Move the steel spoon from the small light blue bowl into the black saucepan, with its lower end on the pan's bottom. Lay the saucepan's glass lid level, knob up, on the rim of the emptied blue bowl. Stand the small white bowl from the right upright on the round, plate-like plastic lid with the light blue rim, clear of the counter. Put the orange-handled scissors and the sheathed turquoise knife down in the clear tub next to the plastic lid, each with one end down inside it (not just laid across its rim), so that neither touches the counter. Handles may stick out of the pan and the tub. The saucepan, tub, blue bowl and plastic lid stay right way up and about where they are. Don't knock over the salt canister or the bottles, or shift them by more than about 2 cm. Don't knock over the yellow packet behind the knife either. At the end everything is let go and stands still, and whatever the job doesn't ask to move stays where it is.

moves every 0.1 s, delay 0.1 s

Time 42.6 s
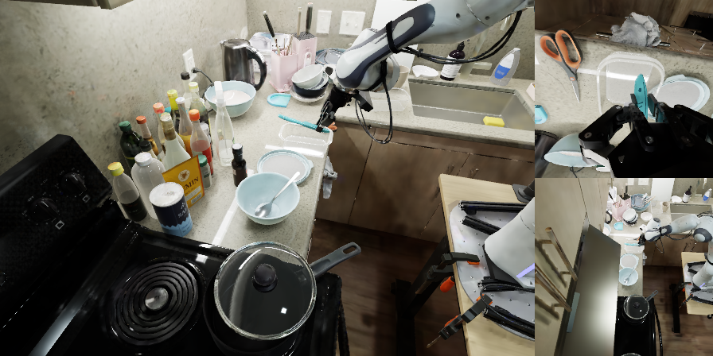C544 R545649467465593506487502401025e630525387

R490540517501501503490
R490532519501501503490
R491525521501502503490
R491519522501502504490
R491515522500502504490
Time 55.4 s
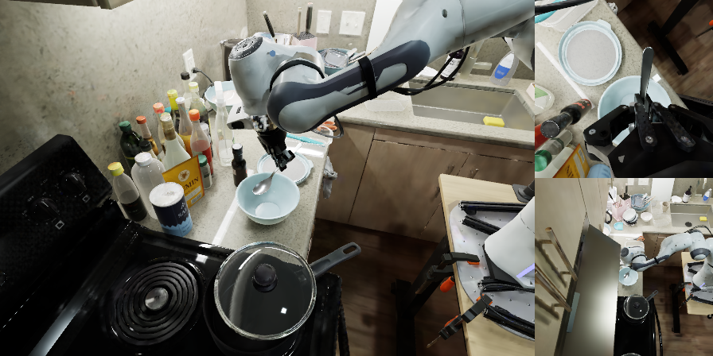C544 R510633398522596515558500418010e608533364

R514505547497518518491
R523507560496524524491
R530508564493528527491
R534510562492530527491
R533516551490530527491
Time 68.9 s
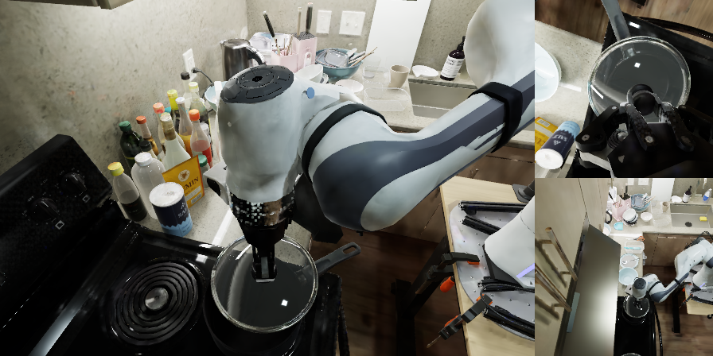C544 R498620315501600501505501400035e613529343

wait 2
R499492508499502501490
R499484518499504501490
R500485542499506501490
R502489564499507500490
R505499581499507499490
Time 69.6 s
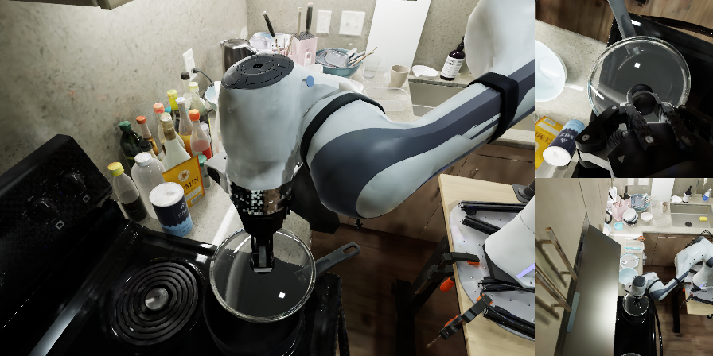C544 R497617321500600501502501400035e614528345

R507508588498507499490
R508515588498506499490
R507518585498506500490
R506519582498506501490
R504518580498506502490
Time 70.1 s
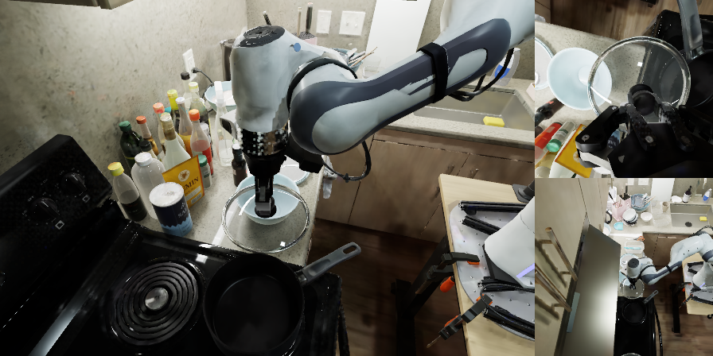C544 R499621355502600502493502400035e615526353

R503519576498505502490
R501520573498505502490
R499526562498505501490
R496531553498505501490
R494536533498503501490
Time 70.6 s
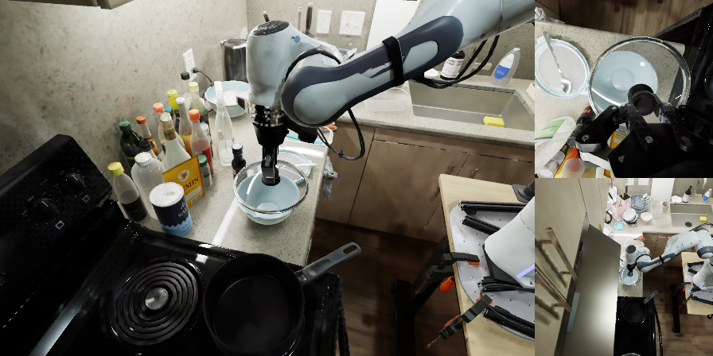C544 R502628385502600501486501401035e615527361

R492539516
R491534504
R492529498
R493522498
R493517498
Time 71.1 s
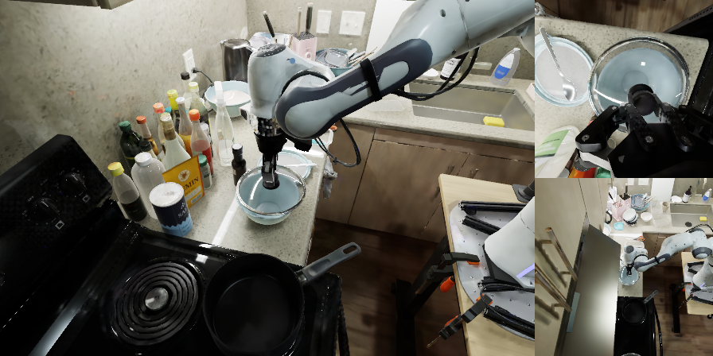C544 R502640392502600501484501401035e610531364

R494511497
R494506497
R494503497
R494502497
R495502497
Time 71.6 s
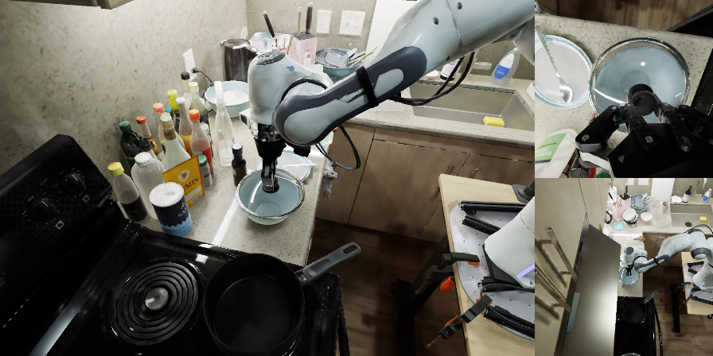C544 R502643392502600501484501401035e609532364

R495502497
R495502498499500502524
R497502498500500501524
R498502499500500500524
R500502499500500500516
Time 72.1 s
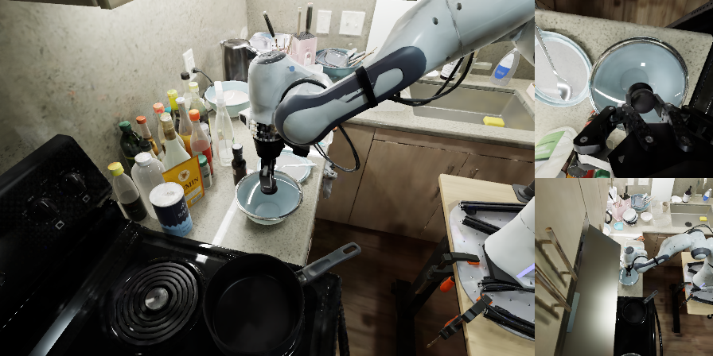C544 R501643391500600500484500401046e609533364

R501502500500501500508
R501502500
R501503500
R501503501
R501502501
R501502501
hold
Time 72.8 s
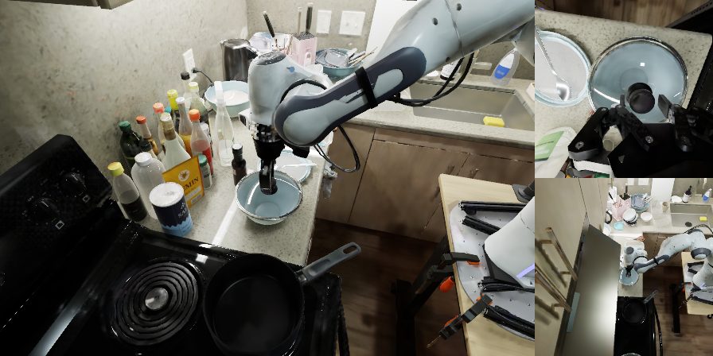C544 R501644391500600500484500401058e609533364

hold
hold
hold
hold
hold
hold
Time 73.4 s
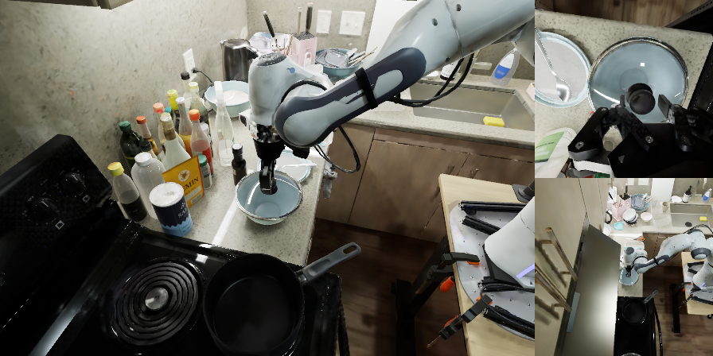C544 R501644391500600500484500401058e609532364

hold
R500487501
R500475501
R507466514500496504500
R515461528500493507500
R528477547499491509474
R538497561499490509474
R545516567499490509477
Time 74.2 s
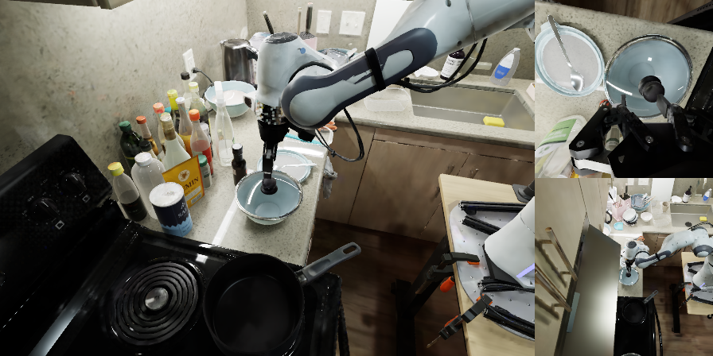C544 R502636401492600500487499401050e614529366

R546527567500490508487
R541529560501490508500
R536526553501490509500
R529521544501490508500
R524518538501490508500
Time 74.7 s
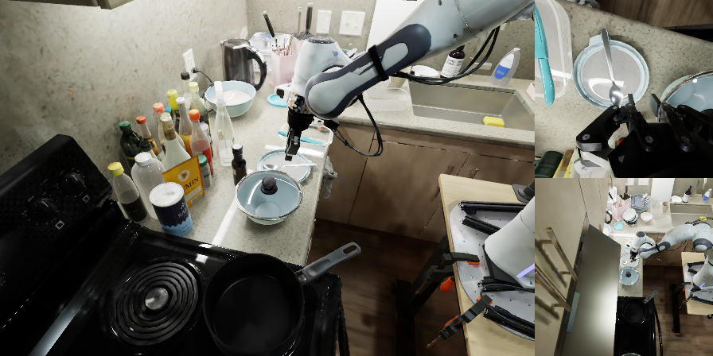C544 R517646428482598500496499400032e619527374

R517514530500491506500
R512512525500492506500
R505508514500494504500
R500504504500495503500
R496501497500496502500
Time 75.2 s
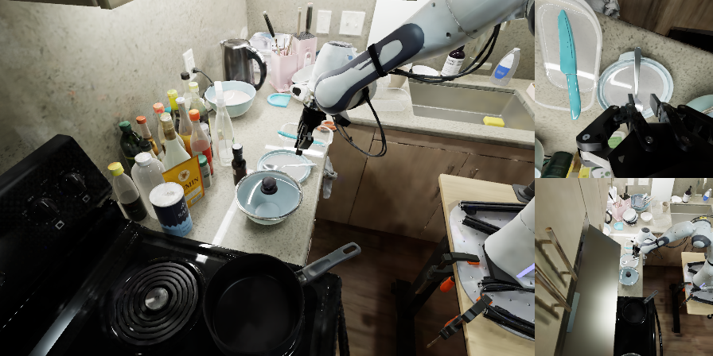C544 R525652440476597499501499400032e621527380

R494499494500496501500
R495498495500496501500
R496498497500496501500
R497498498500497501500
R498498500
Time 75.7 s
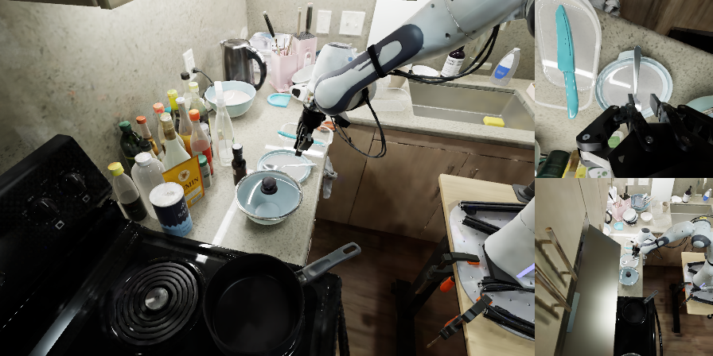C544 R525652439475597499504500400032e621527380

hold
hold
hold
hold
hold
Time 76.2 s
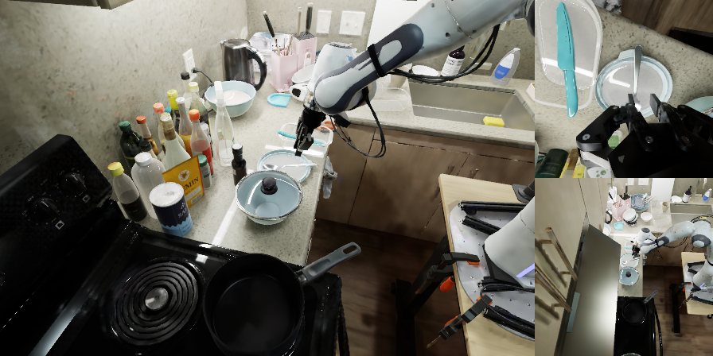C544 R524652439475597498505500400032e621528381

hold
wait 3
R500510499500501500500
R499520500500502500500
R498530500
R497538501
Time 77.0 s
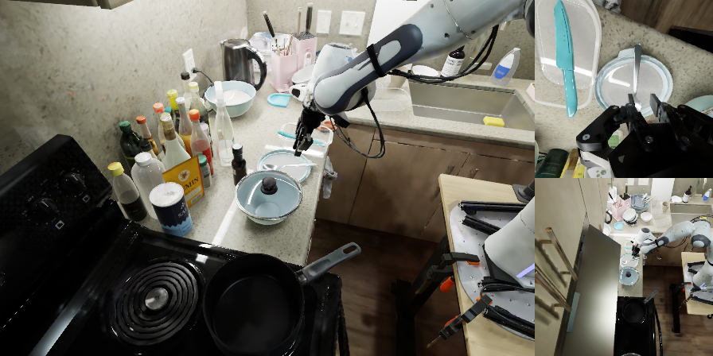C544 R524653439474597498504499400032e621528381

R497538501
R496534502
R495527503
R494520504
R494516504
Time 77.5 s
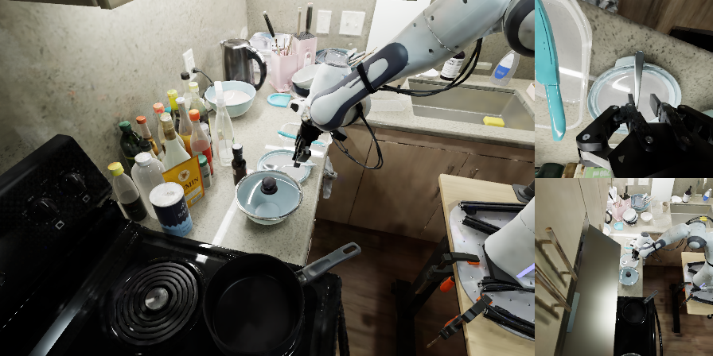C544 R524664438475597498503499400032e616533383

R494515504
R495512503
R496509503
R497507503
R497505503
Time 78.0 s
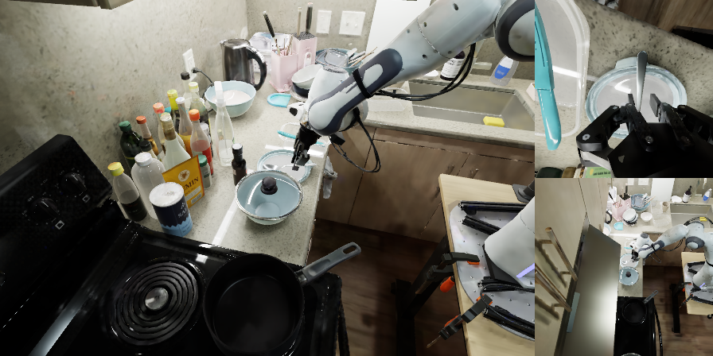C544 R523667439475597498503499400032e615535385

R497504503
R498504502
R498504501500500500468
R499503500500500500468
R499501500500500500471
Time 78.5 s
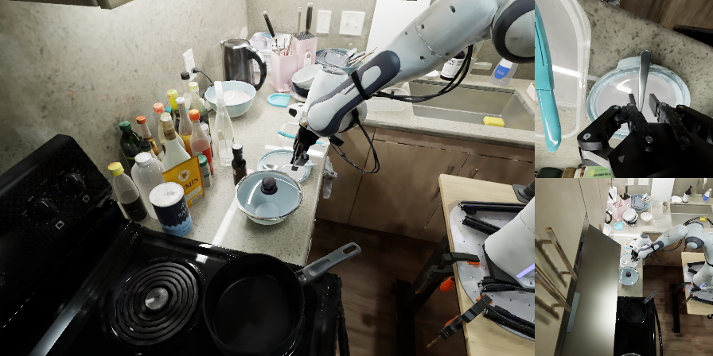C544 R523668439474597499503500400025e614536385

R500499500500500500480
R500499500500500500489
R501499500500500500490
R501499500500500500491
R501499500500500500491
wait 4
R500487499
R500476499
R501462499
